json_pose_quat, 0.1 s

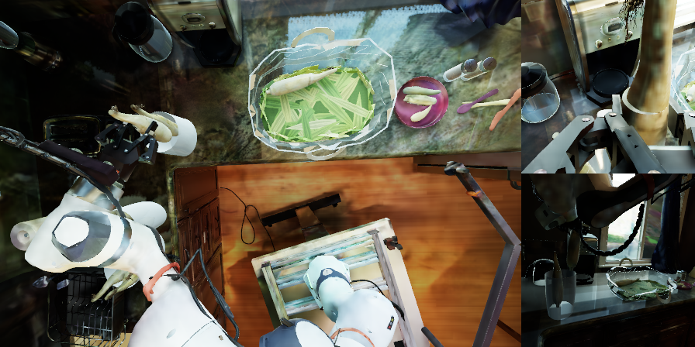R 680 331 550, 70 -55 -45, -64 -76 -7, 41. Camera 490 51 1066, -4 9 -100, -31 -95 -7
{"arm": {"position": [0.680, 0.331, 0.550], "rotation": [0.152, 0.794, -0.309, 0.501], "gripper": 0.041}}

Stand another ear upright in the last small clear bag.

{"arm": {"position": [0.693, 0.346, 0.555], "rotation": [0.165, 0.785, -0.292, 0.521], "gripper": 0.001}}
